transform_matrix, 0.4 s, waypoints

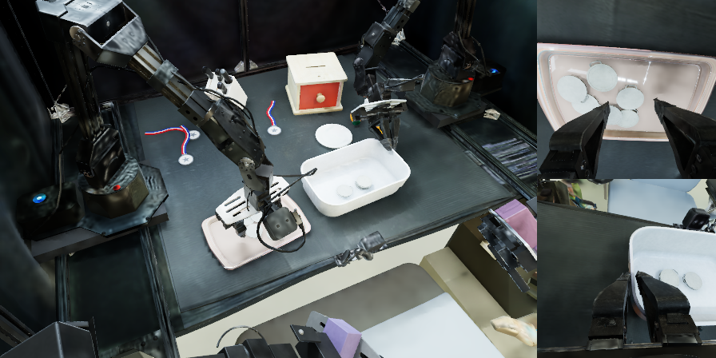R -144 -167 72, -86 8 -51, -3 98 20, 5. L -193 215 28, 0 0 -100, -21 98 0, 53. Camera -635 377 680, 62 -28 -73, -41 -91 0
right matrix: -0.517 -0.026 -0.856 -0.144 -0.187 0.979 0.083 -0.167 0.835 0.203 -0.511 0.072; gripper: 0.005
left matrix: -0.977 -0.214 0.005 -0.193 -0.214 0.977 -0.003 0.215 -0.004 -0.004 -1.000 0.028; gripper: 0.053

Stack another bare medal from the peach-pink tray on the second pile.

right gripper: 0.001
left matrix: -0.977 -0.213 0.007 -0.192 -0.213 0.977 -0.003 0.216 -0.006 -0.004 -1.000 0.011; gripper: 0.054
